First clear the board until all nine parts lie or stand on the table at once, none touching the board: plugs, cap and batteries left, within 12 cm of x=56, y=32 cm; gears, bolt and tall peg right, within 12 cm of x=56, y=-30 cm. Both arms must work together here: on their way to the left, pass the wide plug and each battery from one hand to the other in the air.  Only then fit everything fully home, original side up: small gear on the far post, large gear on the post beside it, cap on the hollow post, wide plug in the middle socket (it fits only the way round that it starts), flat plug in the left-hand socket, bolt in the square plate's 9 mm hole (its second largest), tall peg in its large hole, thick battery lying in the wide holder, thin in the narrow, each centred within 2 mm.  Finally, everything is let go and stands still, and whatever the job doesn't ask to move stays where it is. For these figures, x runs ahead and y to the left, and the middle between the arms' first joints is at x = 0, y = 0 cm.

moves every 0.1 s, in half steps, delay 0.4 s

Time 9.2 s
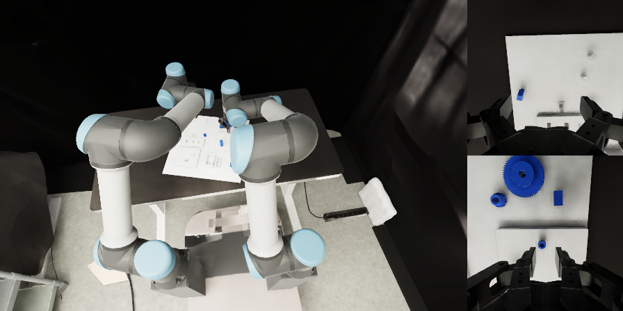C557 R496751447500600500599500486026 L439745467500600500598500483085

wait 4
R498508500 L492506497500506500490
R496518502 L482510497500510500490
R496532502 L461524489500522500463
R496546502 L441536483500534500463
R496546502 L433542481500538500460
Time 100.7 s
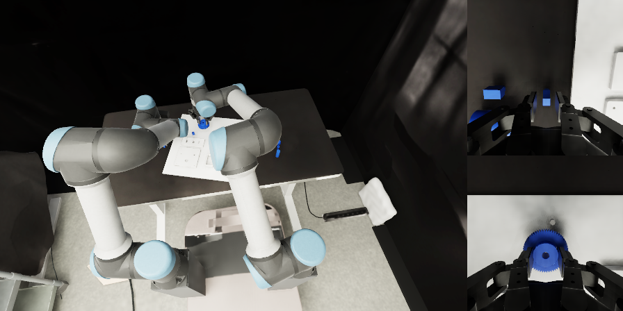C557 R457756467498600504599502487031 L408762438501600500599499486025

R498500502498500498490 L500498500500500500483
L500498500500500500491
R500500502494500498490 L500498500500500500491
R500502502492500497490 L500498500500500500491
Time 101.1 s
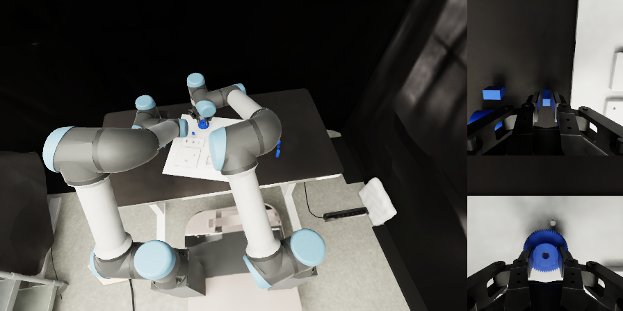C557 R457756467498600504599503487031 L408762438501600500599499486009

R500502502492500497490
R500502502492500497490
hold
hold
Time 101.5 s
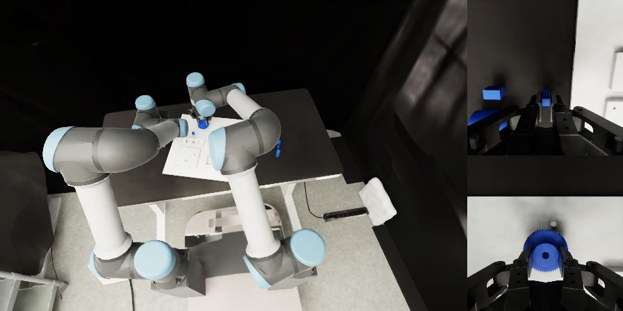C557 R457756467499600502599501487031 L408762438501600500599499486009

hold
hold
hold
hold
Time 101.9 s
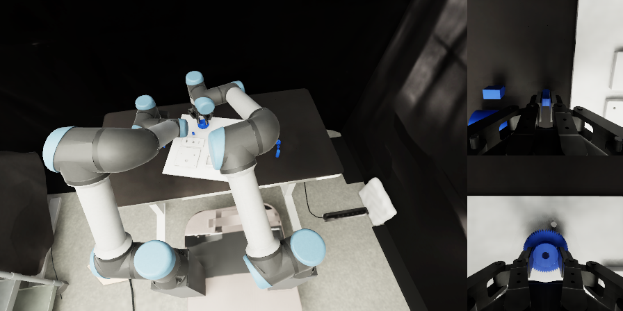C557 R457756468500600499599500487031 L408762438501600500599499486009

hold
R502506500
R502514498
R500520498
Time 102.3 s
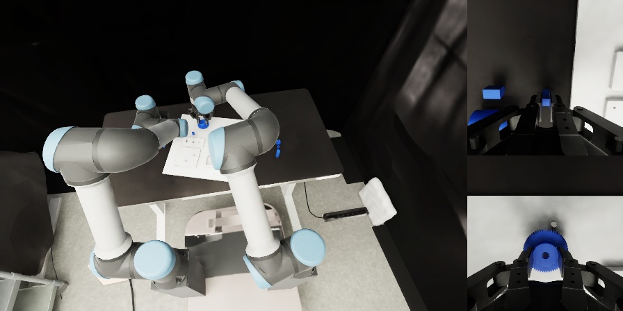C557 R457757468500600499599500487031 L408762438501600500599499486009

R500526498
R500526498
R500524500
R500518500
R500512500
R500508500500500500514
R500506500502500500513
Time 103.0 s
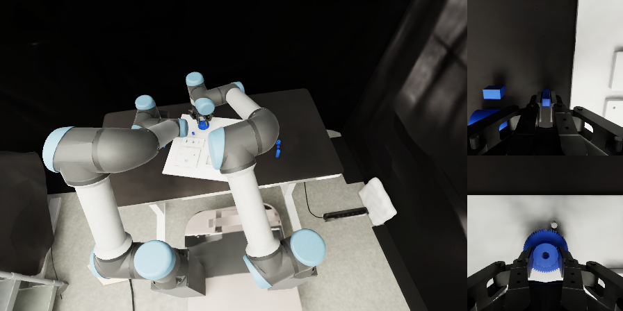C557 R457759468500600499599500487031 L408762438501600500599499486009

R500504500502500500513
R500502500502500500513
R500500500500500500512
hold
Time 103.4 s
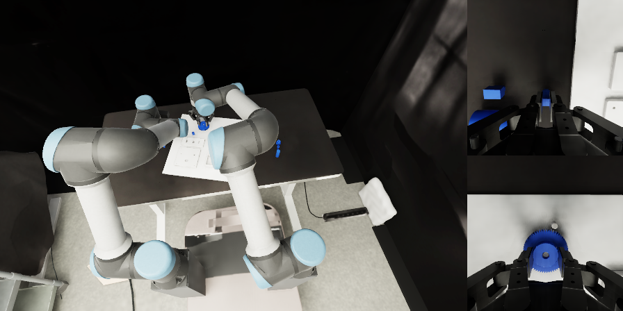C557 R457760468500600499599500487031 L408762438501600500599499486009

hold
hold
hold
hold
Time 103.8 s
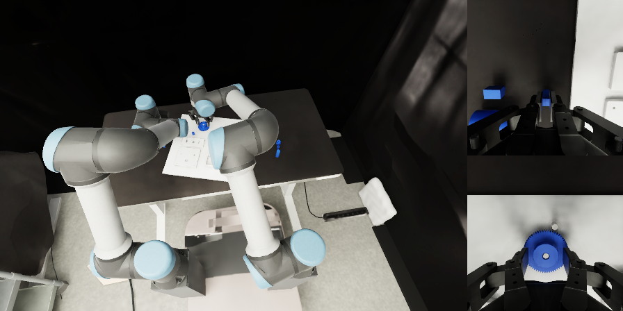C557 R457761468500600499599500487044 L408762438501600500599499486009

hold
hold
hold
hold
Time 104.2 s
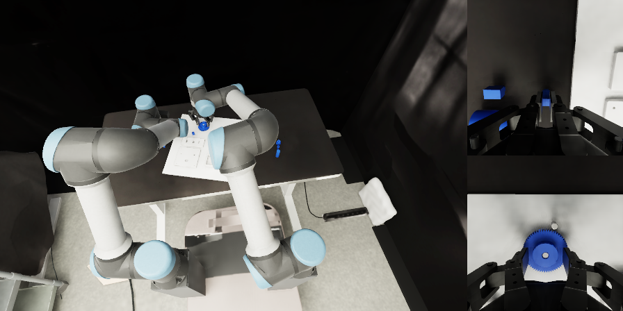C557 R457761467500600499599500487044 L408762438501600500599499486009

hold
R500486500
R500472500
R514446495 L500488500
R529422492 L500476500
R576420480 L520454504498500502491
R617426469 L538436507
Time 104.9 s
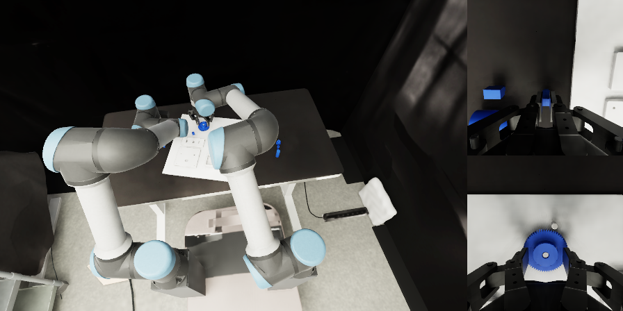C557 R457760467500600499599500487044 L408762438501600500599499486009

R658446456502500500495 L583434514492500501491
R687462448502500500495 L625436524488500503491
R703476442502500500493 L650452528484500503491
R713482438 L664466531482500503491
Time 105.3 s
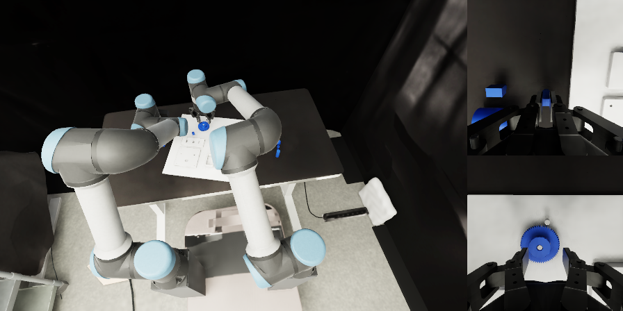C557 R460753467500600499599500487044 L409759438500600500599500486009

R718488437502500500494 L637498525486500503491
R720488437 L607526518488500503491
R720490437502500500495 L569542509492500501491
R720490437 L542548505
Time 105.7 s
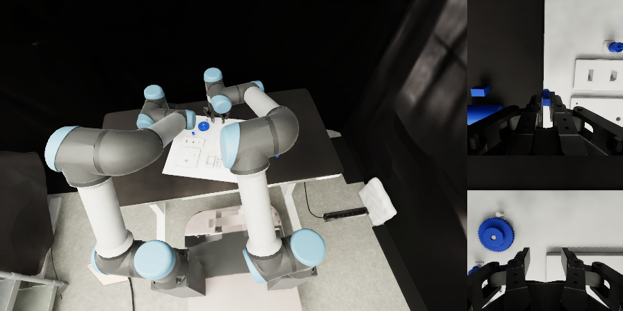C557 R484748460500600499599500486038 L424751441499600495599500486009

R720490437500500500495 L522542502
R720492437 L512534501
R718496437500500500495 L506524498
R714502436 L504518498
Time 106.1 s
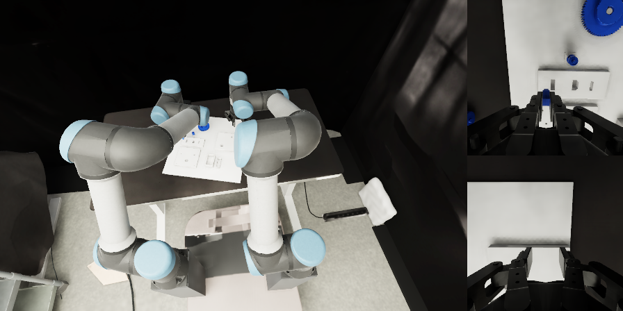C557 R511747453500600499599500486034 L436753443499600490599500487009

R681524446 L502514496
R648542455 L502512496
R599550468 L502510496
R560550479 L502508496
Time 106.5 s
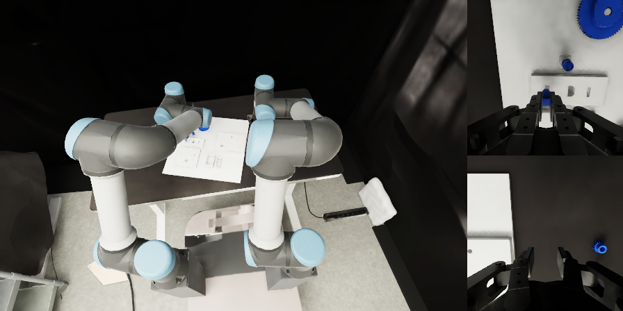C557 R537747446500600499599500486030 L437756444499600490599500487009

R533540489 L500506496
R517532493 L500504496
R508522495
R504514496
